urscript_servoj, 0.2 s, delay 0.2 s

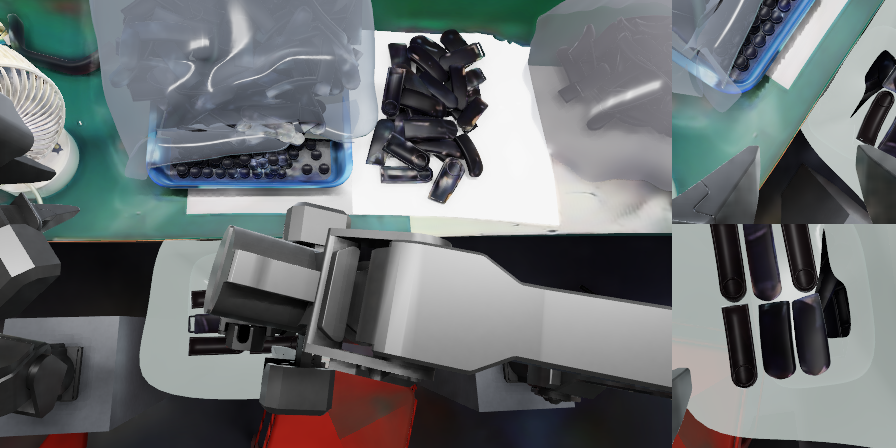R joints 77 88 70 -53 -1 -5, 72 20 127, 4 31 -95, 99 -14 0, 86. L joints -13 57 70 -83 18 39, 165 219 227, 25 -37 -90, -82 -57 1, 37. Camera 49 15 594, 23 -11 -97, -3 -99 10
servoj([1.3445, 1.5409, 1.2204, -0.9337, -0.0251, -0.0884]) # right
rq_move(0) # right
servoj([-0.2226, 1.0008, 1.2257, -1.4508, 0.3141, 0.6841]) # left
rq_move(145) # left

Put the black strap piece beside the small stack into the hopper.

servoj([1.3358, 1.4520, 1.2131, -0.9049, -0.0211, -0.0516]) # right
rq_move(143) # left
